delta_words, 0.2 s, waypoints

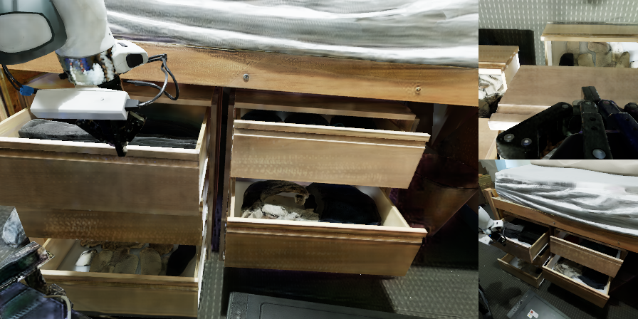R -222 302 537, 6 97 22, -100 5 3, 0. Camera -114, 4 50 87, 100 -7 0

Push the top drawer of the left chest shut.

R left 15 down 78 away 46 tipaway 5 ccw 1 tipleft 2 close 1
